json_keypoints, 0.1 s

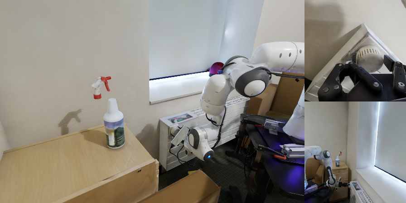R 596 -214 -158, 61 -78 -15, -51 -53 67, 69. Camera 509 762 486, 24 -89 -39, -97 -26 0
{"arm": {"points": [523.4, -120.2, -140.2, 619.3, -190.1, -188.5, 573.2, -237.5, -128.3]}}

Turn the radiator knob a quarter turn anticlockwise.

{"arm": {"points": [522.4, -120.5, -143.1, 621.4, -187.3, -198.4, 566.4, -243.1, -123.9]}}
